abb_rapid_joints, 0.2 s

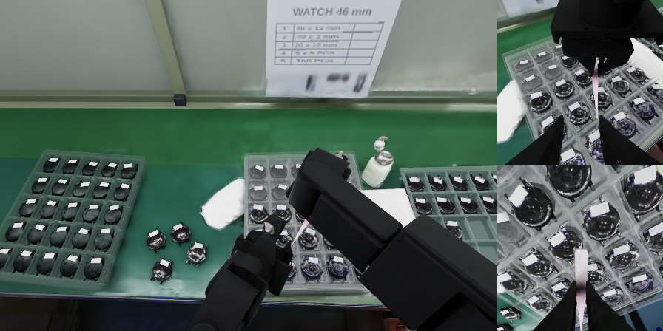R joints -62 3 68 -47 -72 -73 74, 557 -80 66, -2 1 -100, -55 -84 1, 10. L joints 15 0 -24 94 8 -6 -52, 487 -8 102, 71 -43 -56, -52 -85 0, 37. Camera 287 28 670, 55 4 -84, 3 -100 -3
T_ROB_R: MoveAbsJ [-61.6,2.9,67.8,-47.4,-72.1,-73.0,74.0], vmax, fine, tool0;
T_ROB_R: g_MoveTo 9.5;
T_ROB_L: MoveAbsJ [15.4,0.1,-23.8,93.7,8.0,-6.0,-52.0], vmax, fine, tool0;
T_ROB_L: g_MoveTo 36.8;

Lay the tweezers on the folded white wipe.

T_ROB_R: MoveAbsJ [-62.5,1.9,67.8,-46.6,-71.8,-73.2,73.7], vmax, fine, tool0;
T_ROB_R: g_MoveTo 0.0;
T_ROB_L: MoveAbsJ [16.3,-0.2,-24.4,92.6,8.8,-6.6,-52.0], vmax, fine, tool0;
T_ROB_L: g_MoveTo 36.2;
